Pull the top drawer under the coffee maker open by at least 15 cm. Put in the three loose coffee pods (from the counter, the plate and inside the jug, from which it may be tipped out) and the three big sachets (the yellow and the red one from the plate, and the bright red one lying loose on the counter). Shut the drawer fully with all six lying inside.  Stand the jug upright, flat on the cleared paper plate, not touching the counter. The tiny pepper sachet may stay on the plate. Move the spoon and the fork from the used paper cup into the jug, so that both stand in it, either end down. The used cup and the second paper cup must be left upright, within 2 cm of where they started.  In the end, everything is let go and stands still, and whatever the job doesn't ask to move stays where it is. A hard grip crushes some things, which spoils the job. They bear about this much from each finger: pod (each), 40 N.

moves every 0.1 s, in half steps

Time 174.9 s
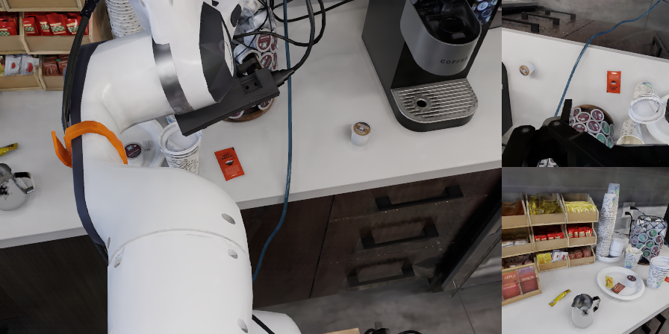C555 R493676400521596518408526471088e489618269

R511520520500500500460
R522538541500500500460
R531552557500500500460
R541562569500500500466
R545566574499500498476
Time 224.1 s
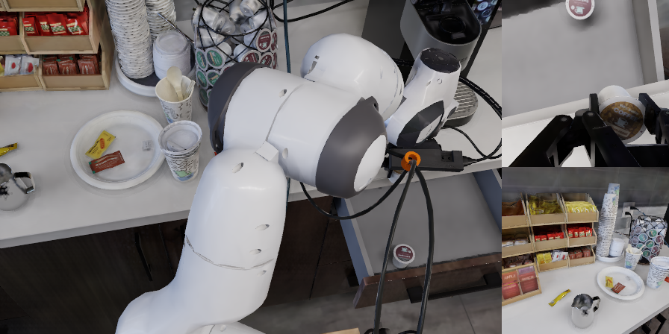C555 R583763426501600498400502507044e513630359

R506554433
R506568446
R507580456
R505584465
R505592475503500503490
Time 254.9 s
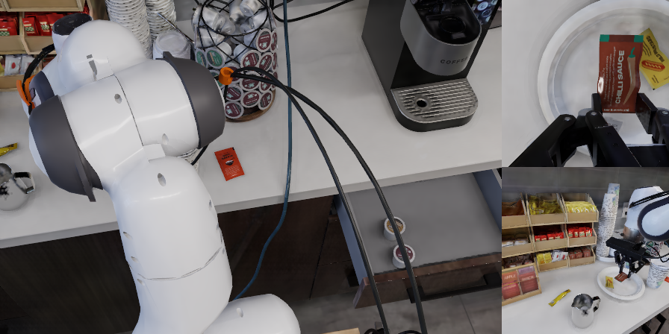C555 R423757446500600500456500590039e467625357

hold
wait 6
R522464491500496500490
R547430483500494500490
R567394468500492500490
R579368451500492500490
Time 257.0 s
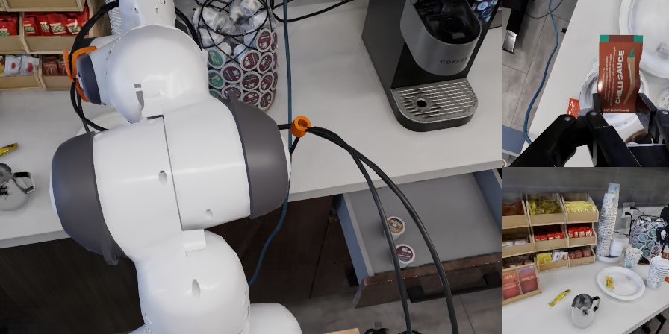C555 R462728433500600498444502583039e483610329

R598502466503494501490
R598506471503494501490
R595510476504494501490
R594512480506494500490
R595516482506492500490
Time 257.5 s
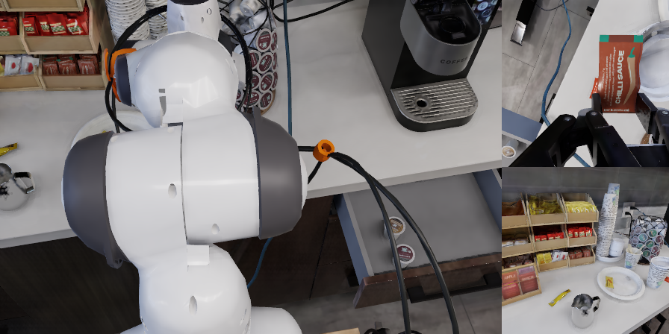C555 R478730430500600497441503581039e486609326

R596520484506492500490
R596520486506492500490
R597522488506494500490
R598524490506494500490
R594528493506494498490
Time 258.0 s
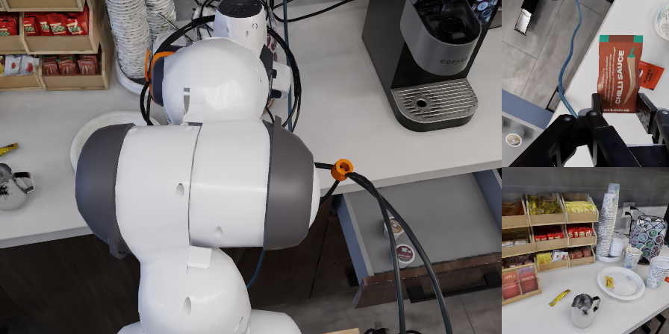C555 R498734427499600497437502578039e489609326

R595532495506492498490
R594536499506492498490
R594538499506492498490
R594538503504494499490
R594540503504494499490
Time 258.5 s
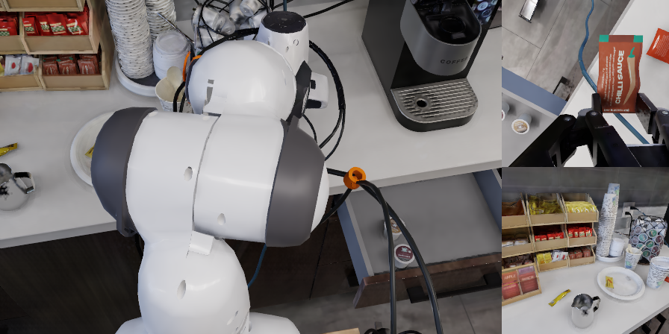C555 R515740425499600498434501575039e491610330

R593538508504494499490
R595538514504494499490
R597538515504494499490
R598540517503494497490
R600542516503494497490
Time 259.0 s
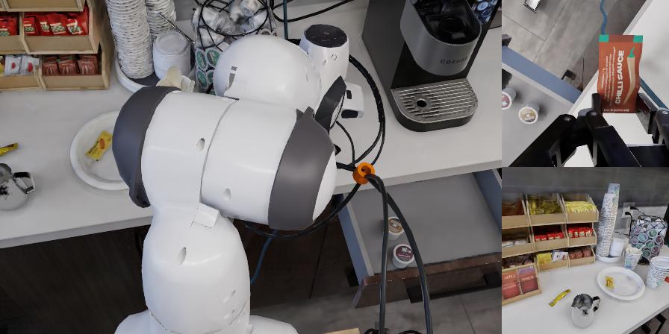C555 R531747425499600498431501572039e494613337

R600544516503492497490
R599544514503492497490
R600544512503494497490
R601544507503494497490
R601544505503494497490
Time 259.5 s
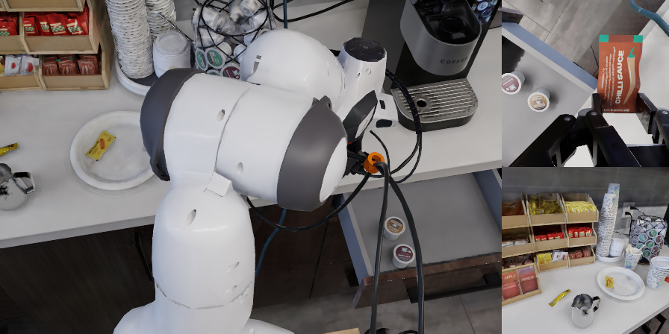C555 R546753425498600498428500569039e498617345

R600546504503494495490
R601546501503494495490
R599548500503494495490
R599548495503492495490
R599548493503492495490
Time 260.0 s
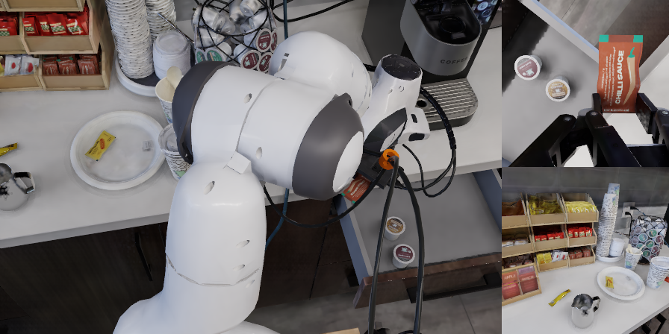C555 R564762422498600498425500566039e505623353

R598548491503492497490
R596548490505494496490
R596550490505494496490
R593550489503494495490
R591552488503494495490
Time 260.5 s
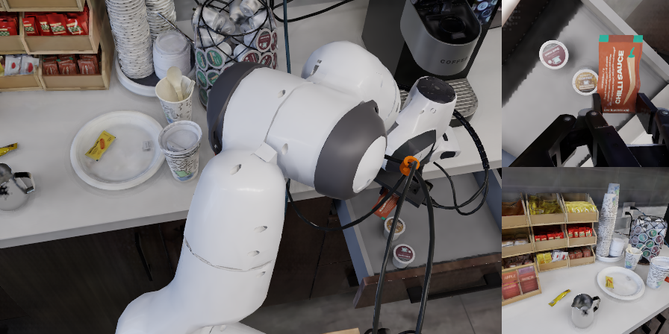C555 R579771417498600498422500562039e514630358

R591554490503492495490
R591556490503492495490
R591560488504492494490
R591564488504494494490
R588564486504494494490
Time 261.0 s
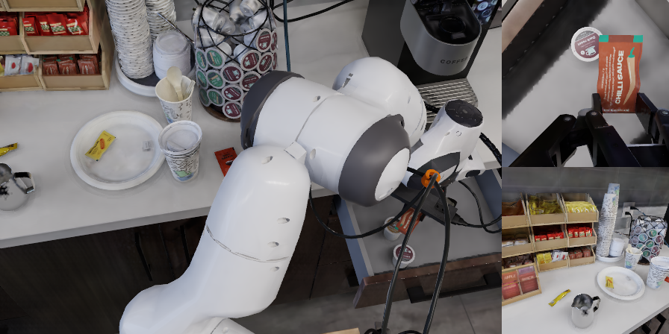C555 R593781412498600498419500559039e523638361

R584570488503496495490
R580574489503496495490
R577576492503496495490
R570584494503498495490
R562588497504498494490
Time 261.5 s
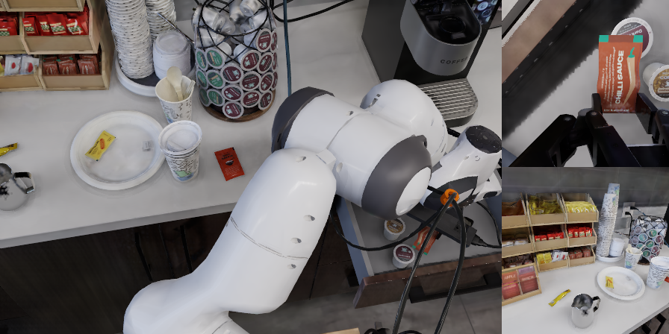C555 R604794407498600498418499557039e532649363

R557588501504500494490
R545568504504500494490
R536558507502500493490
R529548512502500493490
R523544514502500493490
